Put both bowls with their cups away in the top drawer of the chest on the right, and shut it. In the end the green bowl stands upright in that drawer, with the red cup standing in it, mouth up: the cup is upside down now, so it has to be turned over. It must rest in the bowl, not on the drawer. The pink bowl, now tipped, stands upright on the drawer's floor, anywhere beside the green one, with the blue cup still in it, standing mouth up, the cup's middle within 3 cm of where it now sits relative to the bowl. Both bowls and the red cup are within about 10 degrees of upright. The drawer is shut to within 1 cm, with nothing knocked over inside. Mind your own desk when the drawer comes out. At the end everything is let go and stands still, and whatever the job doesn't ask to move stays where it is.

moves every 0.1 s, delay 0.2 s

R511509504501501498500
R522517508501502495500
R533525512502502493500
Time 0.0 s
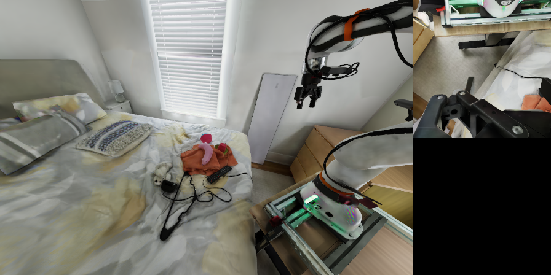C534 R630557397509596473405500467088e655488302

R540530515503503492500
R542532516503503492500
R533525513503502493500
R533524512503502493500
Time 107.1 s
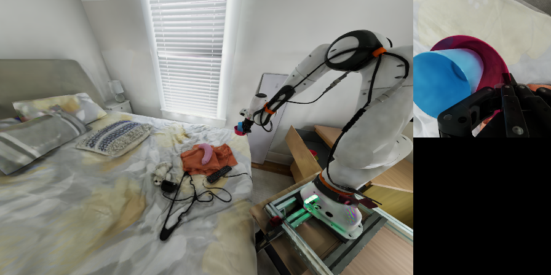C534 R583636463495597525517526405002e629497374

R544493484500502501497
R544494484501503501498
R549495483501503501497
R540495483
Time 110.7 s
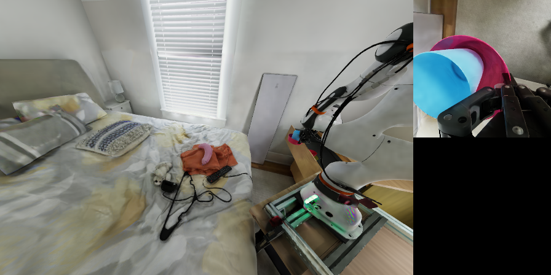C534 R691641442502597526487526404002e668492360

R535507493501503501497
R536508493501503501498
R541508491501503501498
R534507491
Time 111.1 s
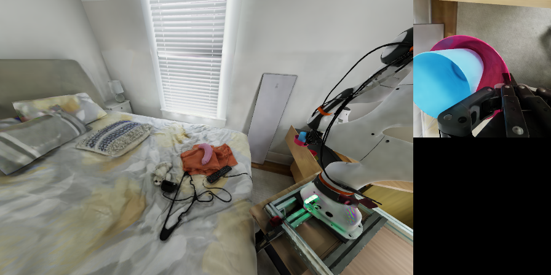C534 R702643440503596526483526405002e674494359

R536508490500502501498
R537508490500502501497
R541509489500503501498
R534508490
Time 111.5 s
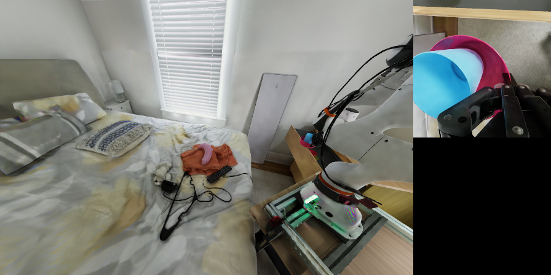C534 R713645437504596527479527406002e679497358

R536508489499502501498
R537509489499502501498
R542509488499502501497
R534508490
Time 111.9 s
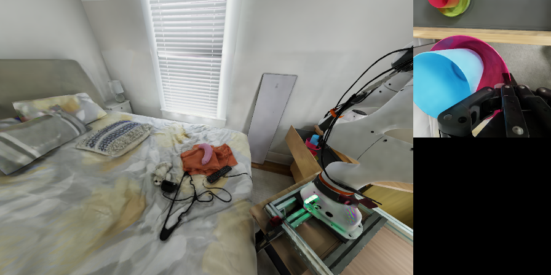C534 R725647435506596527476528407002e685499356

R536509490499502502498
R538510490499502502498
R543510489499502502498
R535509490
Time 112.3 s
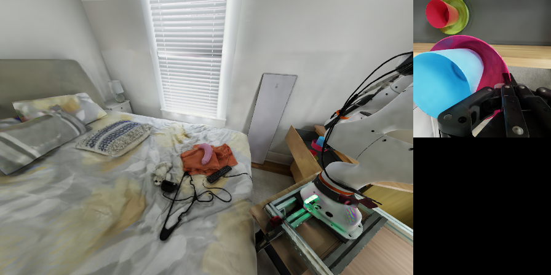C534 R736648432506596527472528408002e690502355

R532517491500501501497
R530525491500501501498
R531532491
R524527494500500501497
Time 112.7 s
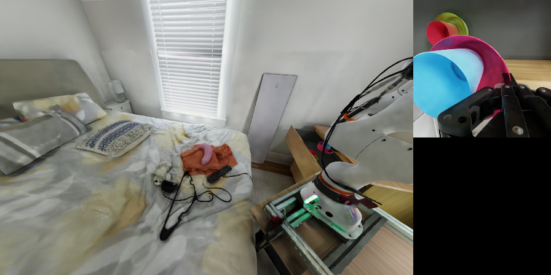C534 R747651429507596527469527409002e695506354

R517533497
R511539499
R507545500
R506538501
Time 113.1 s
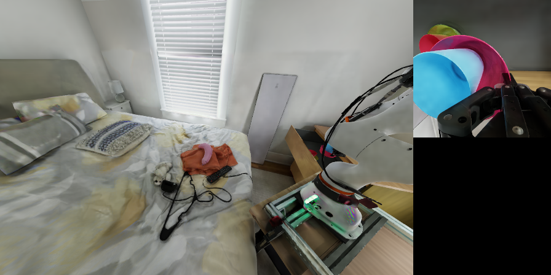C534 R754660427506596526467526409002e701513355

R504540503
R504542503
R504546503
R503538503
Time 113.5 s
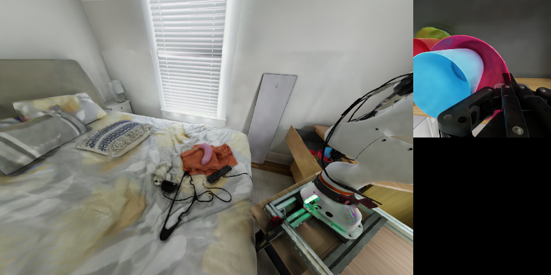C534 R754672426505597526466526409002e707522358

R503540503
R504541503
R504545502
R504547502
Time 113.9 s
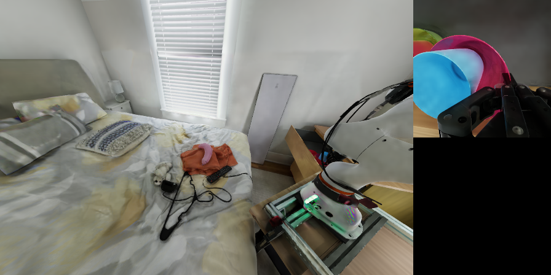C534 R754684427505597525467526409002e711531361

R504545503
R504536503
R505529504
R505523503
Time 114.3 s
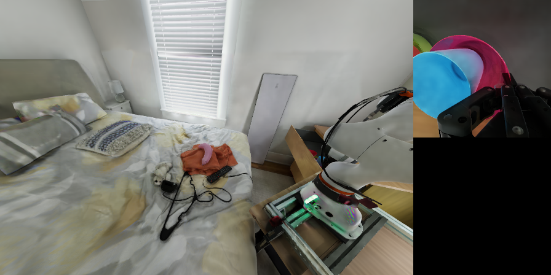C534 R754696426505597525467525409002e714542364

R505519503
R504514502
R503512502
R502510502
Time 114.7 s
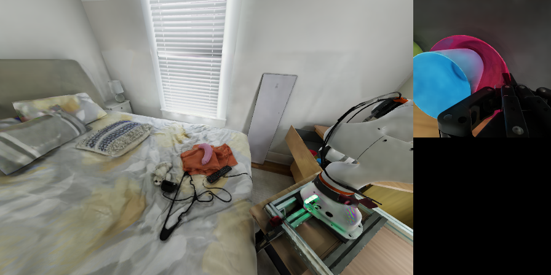C534 R755704427505597526467526409002e715549365

R502508501
R502509501
R502509501
R502509501
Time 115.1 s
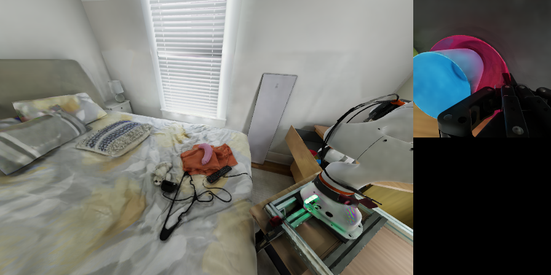C534 R755707427505597526467526409002e715552365

R502506501
R501504500
R500504499
R500504499
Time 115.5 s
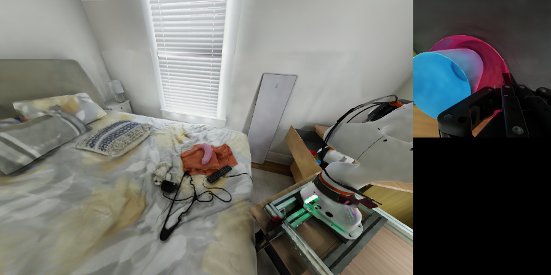C534 R755708427506596526467526409002e716554366

R500504499
R500504499
R499504499
R499503499
R499503499
R499503499
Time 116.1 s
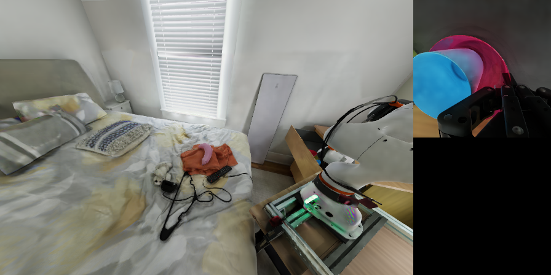C534 R756709427506596526468527409002e716554366

R499503499500500500514
R499503499500500500511
R499503499500500500510
hold
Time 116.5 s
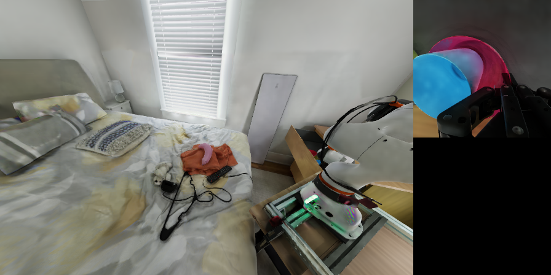C534 R755709427506596526468527409009e716554366

R501497501
R502496501
R501496501
R500496500
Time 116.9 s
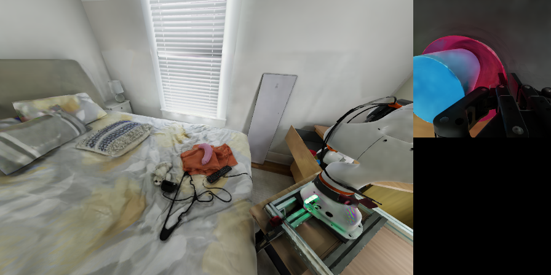C534 R755710427506596526468527409013e716555366

R499497500
R499497500
R498484496
R497471493
R496450492
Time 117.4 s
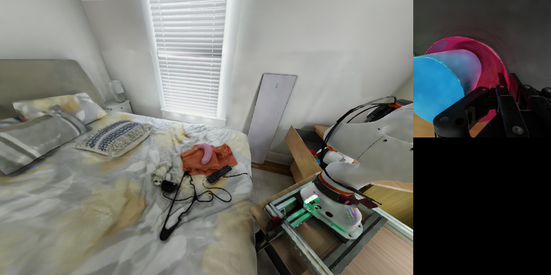C534 R756710427507596527468527409013e716555366

R494432490
R492420489
R489413489499502503500
R485413487498502504500
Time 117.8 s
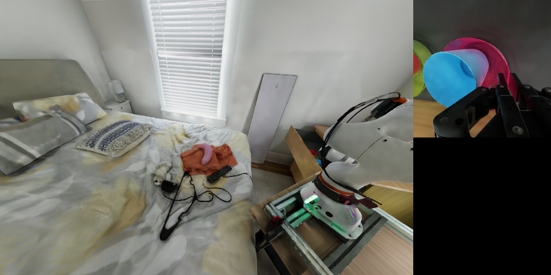C534 R758699428509596528470529409013e714546365

R483414487498502505500
R483426486498502505500
R483437486498503505500
R484459486498503505500
